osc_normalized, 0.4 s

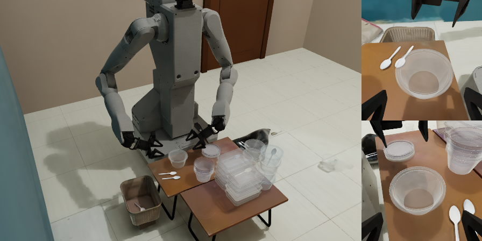R 320 -271 128, 32 85 -42, 94 -35 0, 89. L 352 -91 130, -5 -91 -42, -100 5 0, 88. Base. Camera 1662 -852 1338, -73 39 -56, 47 88 0

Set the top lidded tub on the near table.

done
